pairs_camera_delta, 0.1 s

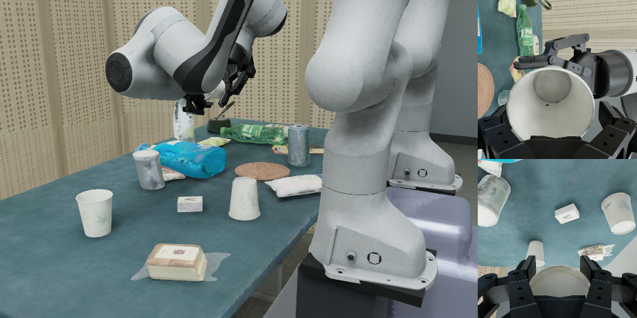R -65 -150 1130, -31 87 -37, 90 14 -42, 47. L -68 -181 1082, 44 -9 89, 9 -99 -14, 85. Camera 428, 0 -95 -30

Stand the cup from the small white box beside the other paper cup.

R: rotation rx=+0.1 ry=+0.0 rz=+0.0 grip=-1 | L: position x=-6 y=+6 z=+12 rotation rx=-1.3 ry=-0.2 rz=+0.5 grip=-1
